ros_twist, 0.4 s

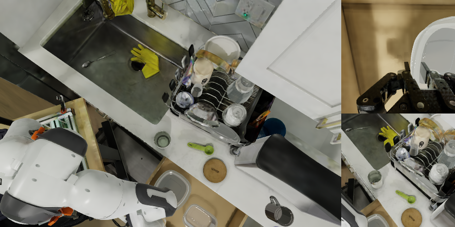R 372 -365 71, 19 14 -97, 80 55 23, 26. Camera 473 -203 1171, 8 22 -97, 94 -34 0

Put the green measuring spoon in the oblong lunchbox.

twist: {linear: {x: 0.074, y: 0.064, z: 0.189}, angular: {x: -0.01, y: -0.21, z: 0.25}}
gripper: {position: 0.026}
